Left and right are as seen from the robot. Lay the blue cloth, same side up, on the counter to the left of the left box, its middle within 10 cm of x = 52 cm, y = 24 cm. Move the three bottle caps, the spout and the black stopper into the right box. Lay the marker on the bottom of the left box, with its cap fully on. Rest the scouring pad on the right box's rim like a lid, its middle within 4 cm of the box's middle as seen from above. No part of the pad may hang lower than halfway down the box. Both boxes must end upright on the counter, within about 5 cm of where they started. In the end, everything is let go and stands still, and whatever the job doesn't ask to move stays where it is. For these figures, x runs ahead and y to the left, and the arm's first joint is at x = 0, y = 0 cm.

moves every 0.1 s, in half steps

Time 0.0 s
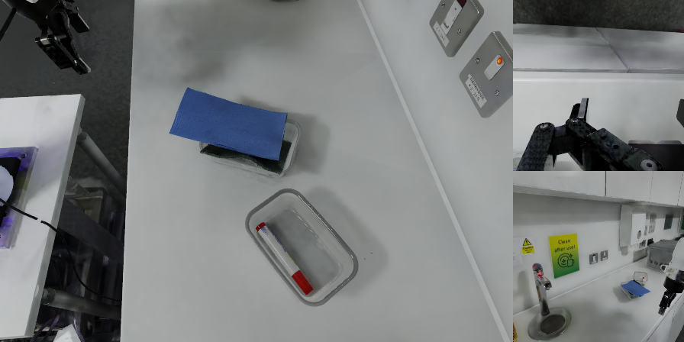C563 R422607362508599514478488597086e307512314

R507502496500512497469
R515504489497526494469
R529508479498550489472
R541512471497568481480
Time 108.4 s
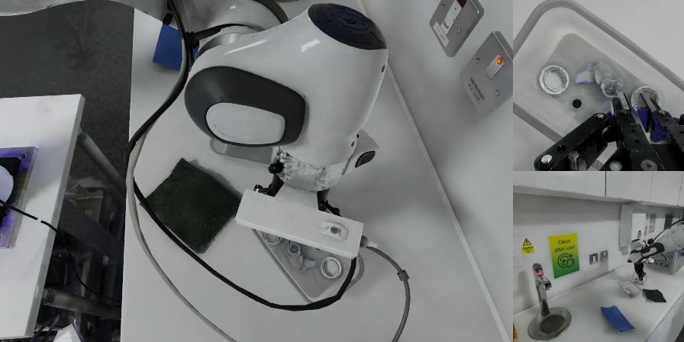C563 R511628286493597477405500531016e403529320

R487412498524546476513
R474422492531560472513
R445450487537568472510
R421474485541572474500
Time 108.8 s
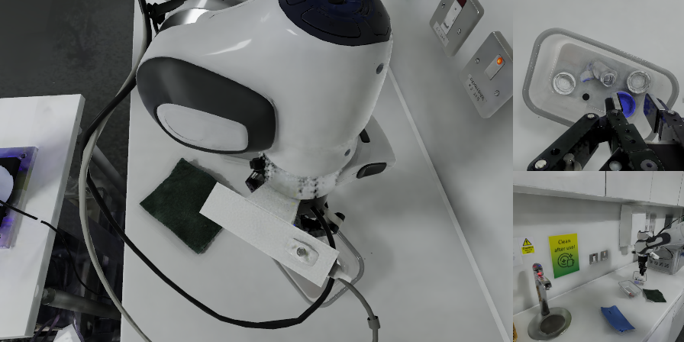C563 R510617286501600495417504556029e396522317

R406492485542574475500
R397500488544576477500
R393502489546576480500
R391502490548576484500
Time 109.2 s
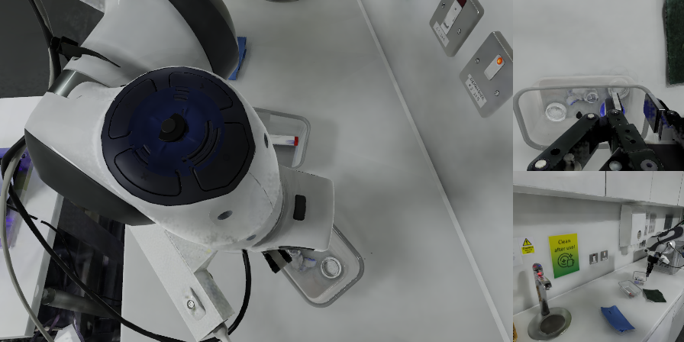C563 R499617283513598518443493582029e385515314

R390500489550576490500
R392500488550574493500
R394498488552572498500
R394500488554570503500
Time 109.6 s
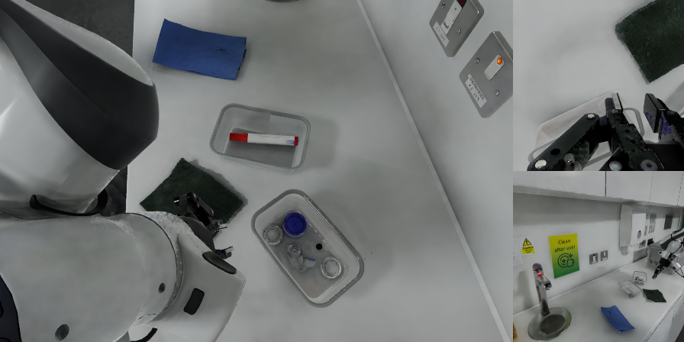C563 R486617281525589538474469591029e375510311

R391500490558568507500
R391498493562566512500
R394498493564562515500
R397498493566558519500
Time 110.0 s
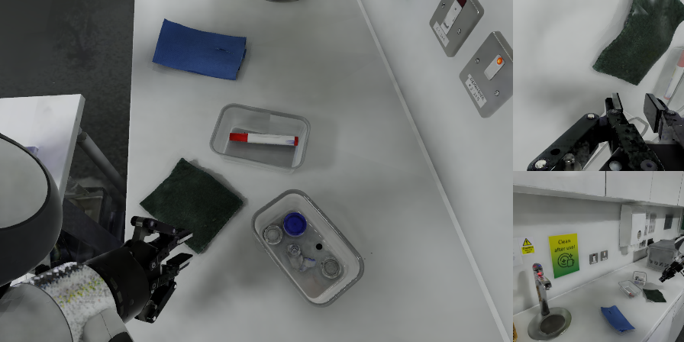C563 R472617279536575555504440580029e369508309

R409504498565554522500
R421512502565552524500
R440536511551538521500
R454562518535526517500
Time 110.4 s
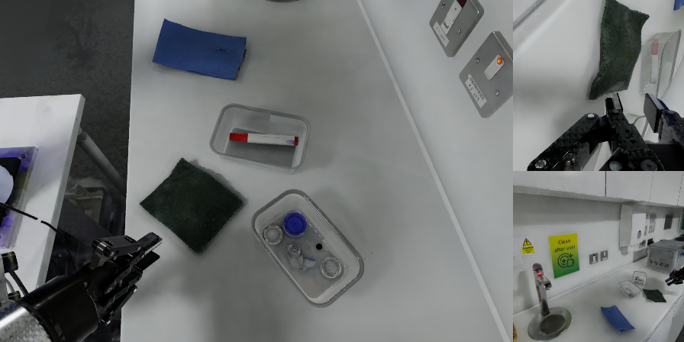C563 R462618279544559567524420555029e367508306

R475578523519516512500
R490584525509510510500
R495562518504504507500
R494544511500502506500
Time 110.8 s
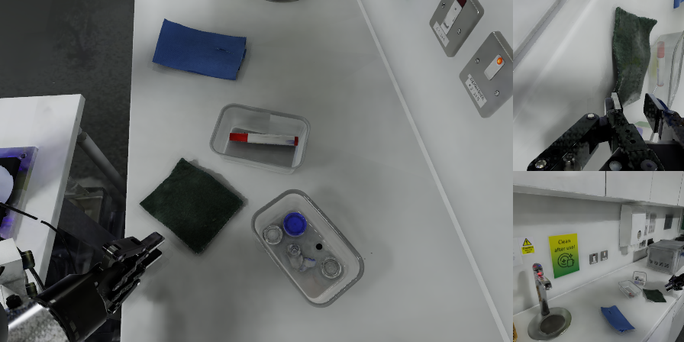C563 R461626282545555570529417547029e372510304

R493526504497502506500
R493516498497502506500
R493514498496504504500
R493514498496504504500
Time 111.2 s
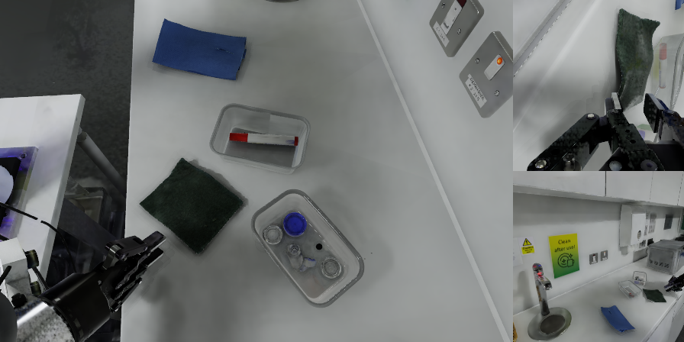C563 R461628283545556570529417548029e373511304

R493514498496504504500
R493512498
R494508500
R496504501
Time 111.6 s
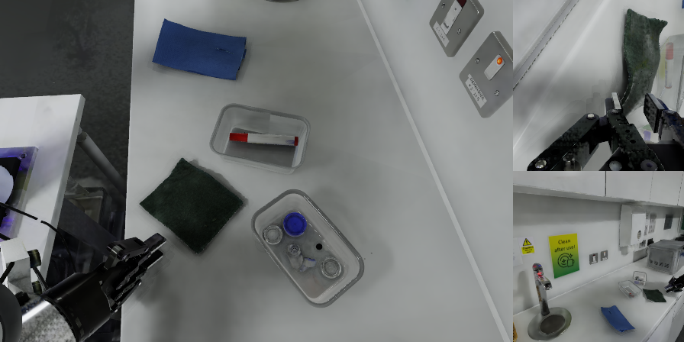C563 R461630282545557568530418549029e373511304

hold
R497496500
R499494499
R500494500
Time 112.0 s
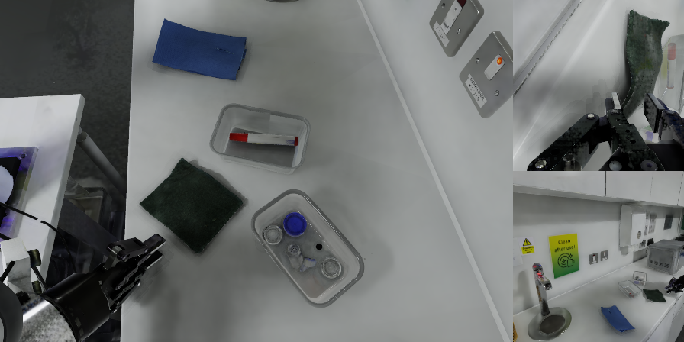C563 R460630282545558568531418549029e373511304

R500494500
R501494501
R500496503
hold
